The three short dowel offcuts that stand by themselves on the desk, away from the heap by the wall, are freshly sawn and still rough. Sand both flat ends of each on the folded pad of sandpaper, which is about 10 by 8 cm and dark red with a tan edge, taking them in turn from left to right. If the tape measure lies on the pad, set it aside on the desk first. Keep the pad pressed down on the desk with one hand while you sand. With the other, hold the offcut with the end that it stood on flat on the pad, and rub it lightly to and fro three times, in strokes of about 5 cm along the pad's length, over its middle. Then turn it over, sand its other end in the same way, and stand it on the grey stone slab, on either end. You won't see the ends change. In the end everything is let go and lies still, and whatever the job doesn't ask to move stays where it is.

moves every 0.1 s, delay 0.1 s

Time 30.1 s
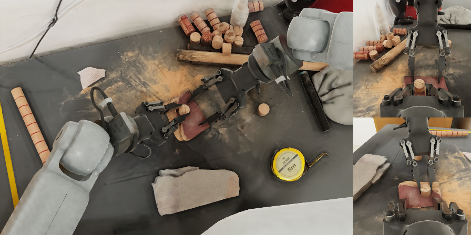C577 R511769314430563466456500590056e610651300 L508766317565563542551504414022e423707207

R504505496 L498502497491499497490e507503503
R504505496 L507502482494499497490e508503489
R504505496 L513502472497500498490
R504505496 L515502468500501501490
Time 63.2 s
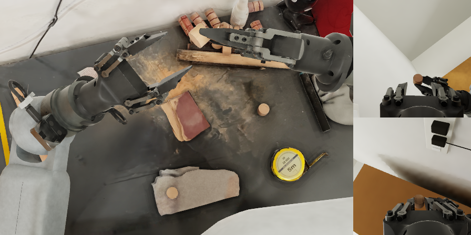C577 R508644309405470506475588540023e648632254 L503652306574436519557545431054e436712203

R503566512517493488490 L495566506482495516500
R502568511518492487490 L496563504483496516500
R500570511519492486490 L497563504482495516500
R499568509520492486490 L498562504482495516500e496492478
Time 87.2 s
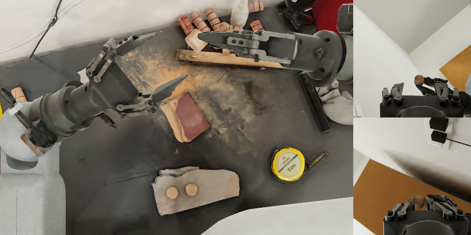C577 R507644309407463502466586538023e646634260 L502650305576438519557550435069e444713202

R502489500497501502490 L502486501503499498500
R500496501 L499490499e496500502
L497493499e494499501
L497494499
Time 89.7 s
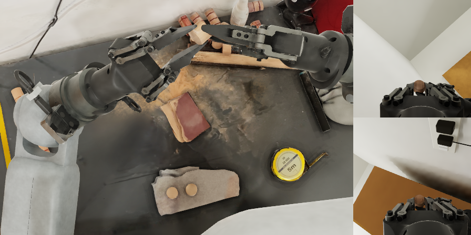C577 R508639309408460505464587535023e647633257 L510639307574435517559551437023e442714209

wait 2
R500501499500500500522
R500501499500500500522
R504502500500500500518
R507503500500500500505 Le492498501
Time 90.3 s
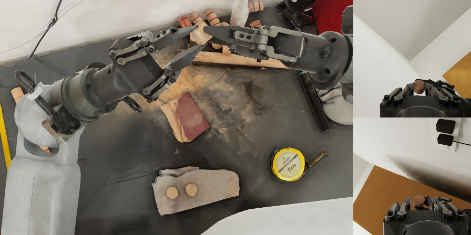C577 R508640309408460504464586535041e647633257 L510639307574435517559551437023e442714209

R516507501 Le491498501
R524510500
R522524502504501497513 L499505501498500501490
R516535502508501494513 L498512502497499503490
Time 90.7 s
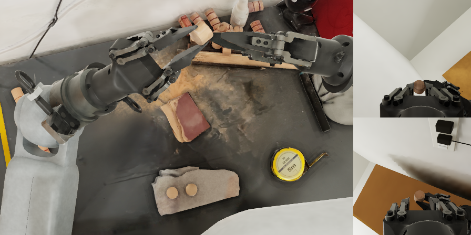C577 R514643308408461503464586536045e648633255 L510639307574435517559551437023e439713209

R508551503513499489509 L496533506492498508490
R502562502518498486500 L494550509487497511490
R499566504519496485500 L492563510483496514490
R498566502518494485500 L492568510482495515490
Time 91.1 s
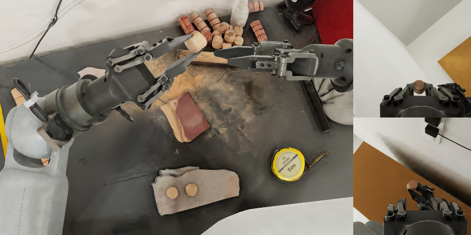C577 R517664308403477494477581554055e647634258 L509654309581447527555548432023e435711203

R497564503519493486500 L492568510481495516490
R496563503519493486500 L493567509481495516490
R495562504519492486500 L494566508481495516490e493492482
R496562504519491487500 L495565507481495515490e496494486
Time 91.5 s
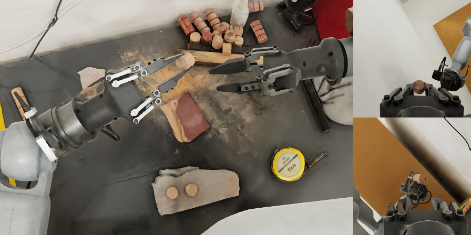C577 R516690308402501480486566574055e642637268 L506682314587477544549540423023e429707193

R496561504519490488500 L496562505481495514490
R495561504518489487500 L497563505481495515490
R495559505518488488500 L499564504481496515490
R495558505519488489500 L499564503482496515490
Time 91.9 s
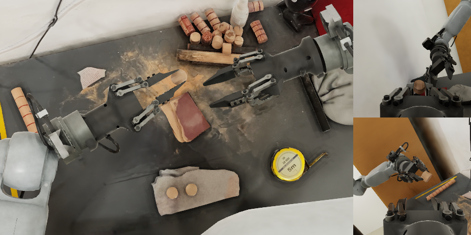C577 R515716309408525470484546587055e635640279 L505709316585509552548527417023e427706190

R495559505519488490500 L499565504482496515490
R495558504519487490500 L500565503481496514490
R495559505519487491500 L500565503481496514490
R495558505519486492500 L501567503481496514490
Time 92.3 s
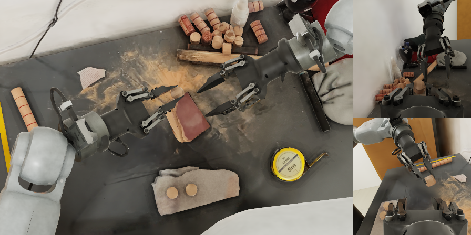C577 R514740312419547465473522594055e626644289 L504736317577540550549513414023e427707195

R496556503517488493500 L501560503484497512490
R496552502515489495500 L501554502487498510490
R497542500509492497500 L500542501492499507490
R498533500505496498500 L500532500495499504490
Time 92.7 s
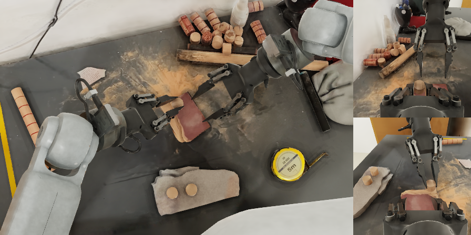C577 R513761314429562466458503591055e617648295 L505759318567561541551502414023e429709203

R499521500503498499500 L498520501498499502490
R500512498 L498512501
R500508499 L498508501e505502498
R502508499 L498508500e505502498
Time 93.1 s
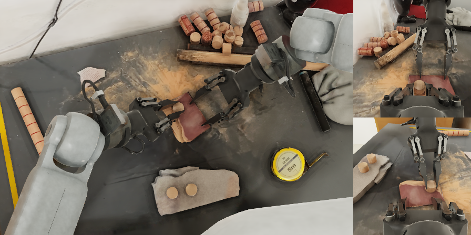C577 R513768314431564466456500590055e613652297 L505766318566564540552500414023e430710205

R502506499 L497505499
R502505499 L496505498
R502505499 L496505499
R502505499 L497504499
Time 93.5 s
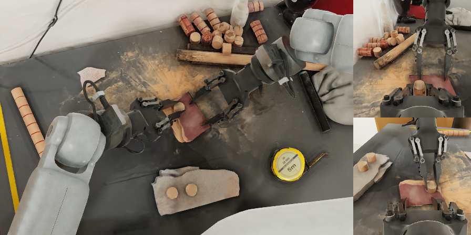C577 R513769314431564466456499590056e612653297 L505766318566563540552500414023e432710205

R502505499 L497504499
R502505499 L497504499
R502505499 L497504499
R502505499 L497504499
R502505499 L497503499
R502505499 L497503499
R502505499 L498503499
R502505499 L498503499
R502505499 L498503499
R502505499 L498503499
R502505499 L498503499
R502505499 L498503499
R502505498 L498503499
R502505499 L498503499
R502504499 L501501494497500499490
R502504499 L505500490494500498490
R502504499 L511500479495501498490
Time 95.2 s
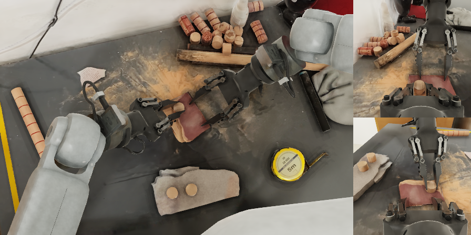C577 R513769314431564466455499590056e612653297 L505766318566564540552498415023e432710204

R502505498 L518501471497501498490
R502505498 L519501470500501500490
R502504499 L518502474503502502490
R502504499 L510501487505502503490
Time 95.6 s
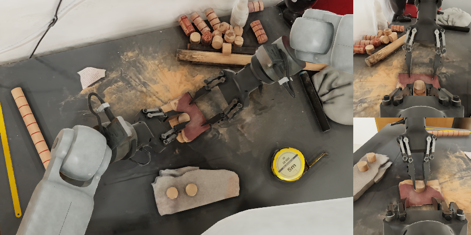C577 R513769314431564466455499590056e612653297 L508766311565564540553499415023e433710199

R502505498 L503500498506502504490
R502505498 L495500512504501503490
R502504499 L488500524
R502504499 L484500528499500499490
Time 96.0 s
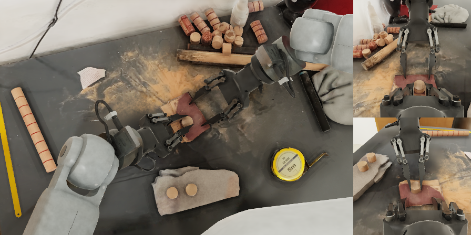C577 R513769314431564466456499590056e612653297 L509766311564564542551505414023e432709198

R502505498 L482502525497499499490
R502505498 L492502509494499497490
R502504498 L500502497492499496490
R502504498 L508501483494499497490
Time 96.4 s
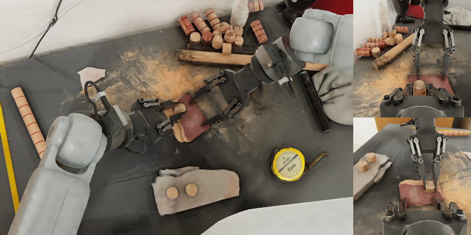C577 R513769314431564466456499590056e612653297 L506766317567564539551499414023e432710204

R502505499 L515501472497500499490
R502505499 L518501469500501501490
R502504498 L518501473503502502490e508497475
R502504498 L510501487505502503490e506498483
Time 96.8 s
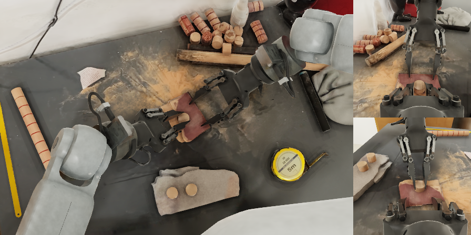C577 R513769314431564466456499590056e612653297 L508766311565564540553499415023e433710199

R502505498 L503500499506501503490
R502505498 L494500514504501502490
R502504498 L487500525
R502504498 L484501528500500500490
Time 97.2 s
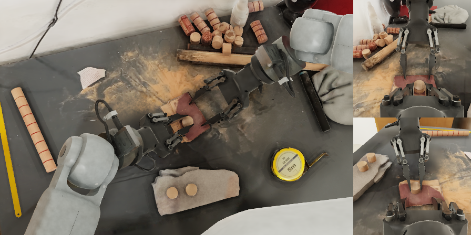C577 R513769314431564466456499590056e612653297 L510766312564564542551505414023e434710197

R502504498 L483502524498499499490
R502505498 L492502508494499497490
R502505499 L498502497491499496490
R502504498 L508501483494499497490
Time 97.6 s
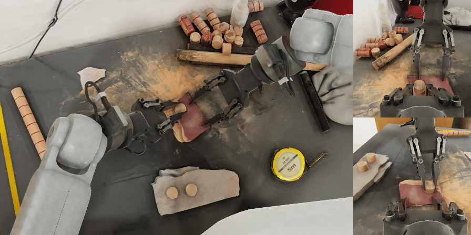C577 R513769314431564466456499590056e612653297 L506766317567564539551499414023e433711203

R502504498 L515501473497500499490
R502505498 L518501469500501501490
R502505498 L518501473503502502490
R502504498 L510501487505502503490
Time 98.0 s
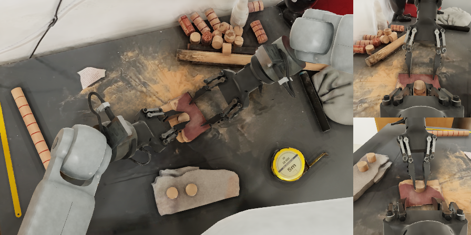C577 R513769314431564466456499590056e612653297 L508766311565564540553499415023e434710199

R502504498 L503500499507502504490
R502505498 L494500513505501502490
R502504499 L487500524
R502504498 L484501527499499500490
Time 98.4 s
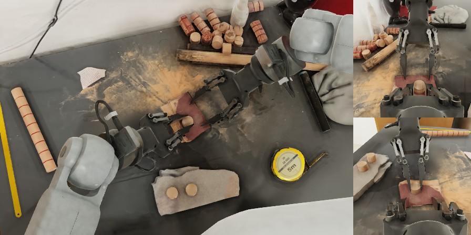C577 R513769314431564466456499590056e612653297 L510766311565563542551506414023e434710197

R502505498 L482502525497499500490
R501501499 L489499514496499499490
R500497500 L491497509497498499490
R500498500 L496497503
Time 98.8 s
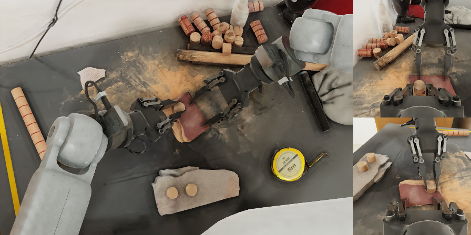C577 R513769314431564466456499590056e612653297 L505766318565564540552501414023e433711204

L498497503
L499497503
L500497503
L500497502
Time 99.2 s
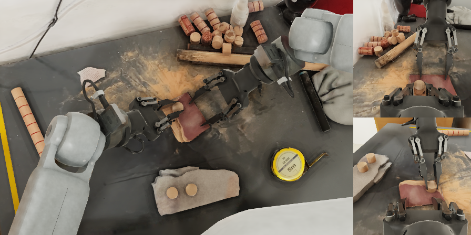C577 R513769314431564466456500590056e612652297 L505766318565564540552500415023e433711204

L500497502
L500497502
L500497502
L501498501
L502498500
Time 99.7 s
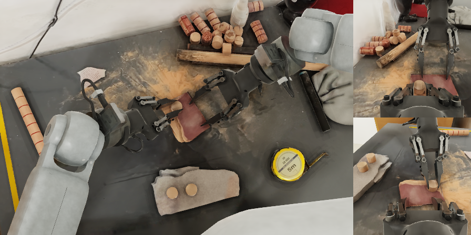C577 R513769314431564466456500590056e612652297 L504766319565564540552500415023e433711205

L502498500
L502499500
hold
R500498500 L501493499
R500495500 L501487498
R502488501 L509482477500502499490
R503482502 L516481456500504499490
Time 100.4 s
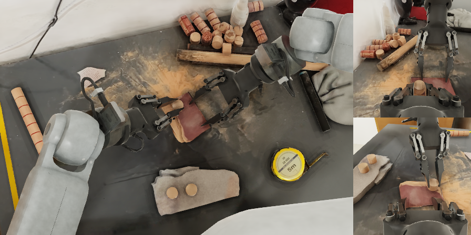C577 R513767313431564466456500590056e613651297 L505763318565564540552501415023e432710203

R511474507 L525486437500505499490
R517468510 L529490432500504499490
R524466515 L531494430499504500490e506483447
R526466516 L530494434500504500490e508481450
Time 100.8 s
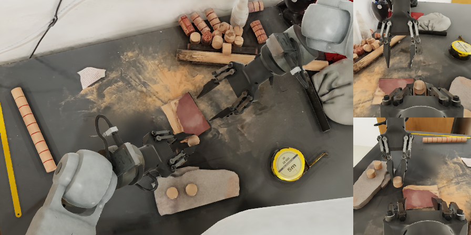C577 R518757315432564465455501589056e618645295 L514758295567564537547500412023e431706187

R522472515 L526497449
R517477513 L519504460499502500490
R509485508 L510508479
R505490506 L506508491
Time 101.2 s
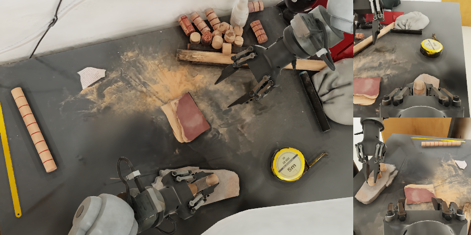C577 R526748319431564466456500590056e624640292 L523759276568564534544500410023e434700173

R501495502 L501506499e507500496
R500498502 L500504499e506500496
L500502499
L499502499
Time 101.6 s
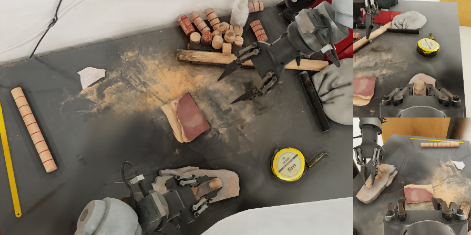C577 R527746320431564466456500590056e625639291 L524760275569564534544500410023e435700172

L500502498
L500502498
hold
hold
hold
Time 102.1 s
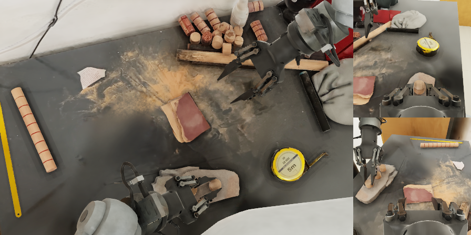C577 R527746320431564466456500590056e625639291 L524760275569564534544500410023e435700172

hold
L500502501
L500504501
L499505501
L499504502
L499502502
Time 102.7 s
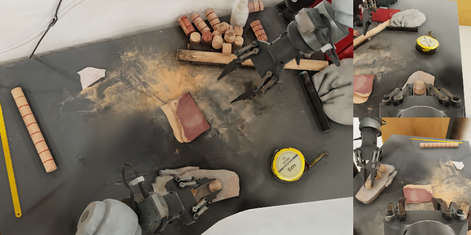C577 R527746320431564466456500590056e625639291 L524762275569565533544500410023e435700172

L500501502
L500501502501500500517
L500501502500500500517
L500500501500500500514
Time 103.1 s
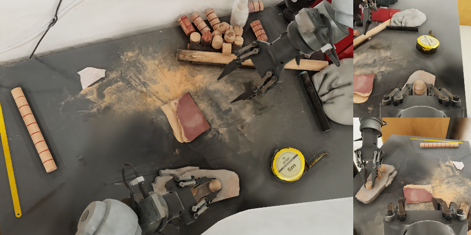C577 R527746320431564466456500590056e625639291 L524763275569564534544500410030e435700172

hold
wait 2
L499497500
L498495500
L494486498
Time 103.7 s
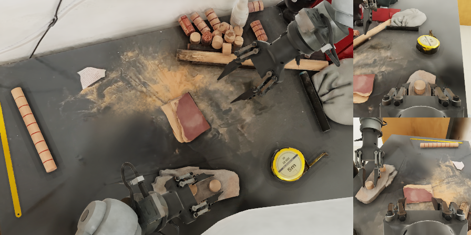C577 R527746320431564466456500590056e625639291 L523762275569564534544500410039e435700172

L491479495
L487468494499500501500
L485461493e494491489
L488467496e500490486
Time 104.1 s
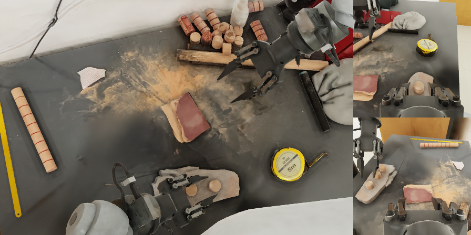C577 R527746320431564466456500590056e625639291 L519753273568566533544499410039e432697169

L490479497502499499500
L495490498
L498496499
hold
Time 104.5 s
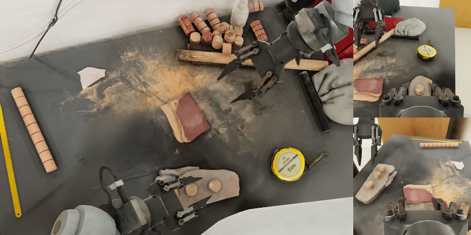C577 R527746320431564466456500590056e625639291 L516746272568565534544500410039e432694165

hold
hold
hold
hold
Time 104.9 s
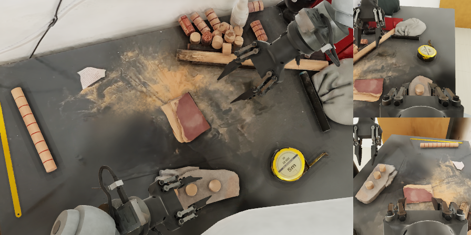C577 R527746320431564466456500590056e625639291 L516746272568565534544500410039e432694165

hold
hold
hold
hold
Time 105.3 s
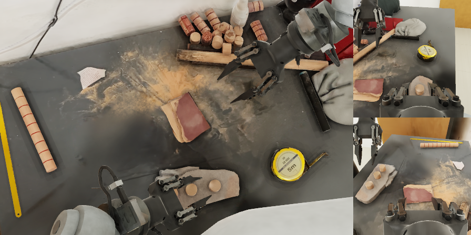C577 R527746320431564466456500590056e625639291 L516746272568564534544500410039e432694165

hold
hold
hold
hold
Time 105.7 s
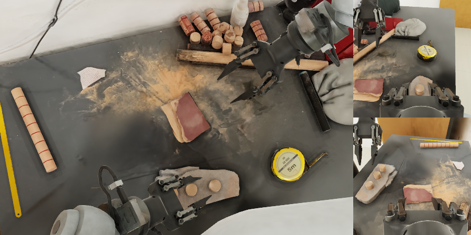C577 R527746320431564466456500590056e625639291 L516746272568564534544500410039e432694165

done
